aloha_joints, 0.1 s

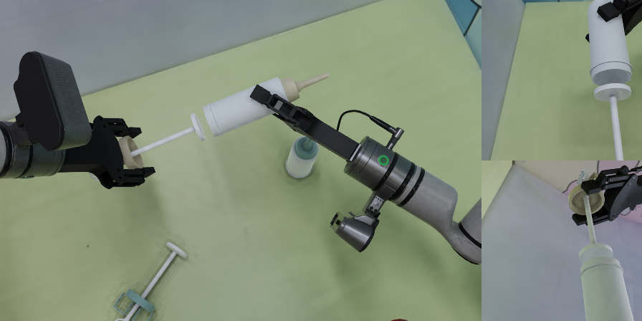R joints -18 116 -113 -86 -28 -36 -66, 396 -100 246, 84 54 7, -20 18 96, 42. L joints -68 -74 144 47 47 70 -94, 413 80 215, -3 -59 -81, -100 9 -3, 51. Camera 172 42 894, 24 -12 -96, -44 -90 0
[-1.186, -1.293, 2.511, 0.828, 0.826, 1.219, -1.641, 0.83, -0.311, 2.028, -1.974, -1.507, -0.494, -0.622, -1.154, 0.67]

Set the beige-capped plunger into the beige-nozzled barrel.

[-1.202, -1.301, 2.515, 0.839, 0.831, 1.206, -1.661, 0.54, -0.320, 2.036, -1.984, -1.516, -0.503, -0.606, -1.162, 0.42]
